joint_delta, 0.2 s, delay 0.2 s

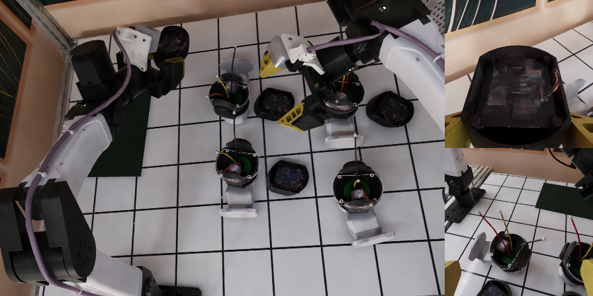R joints 29 124 125 -73 -64 -70, 332 47 255, -31 85 -42, 94 34 -1, 91. L joints 8 95 61 3 29 17, 474 285 176, 80 -39 -45, -44 -90 -2, 60. Camera -10 -20 877, 36 22 -91, 8 -98 -20

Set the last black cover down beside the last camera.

R500500500500500500501 L511369559168679690480
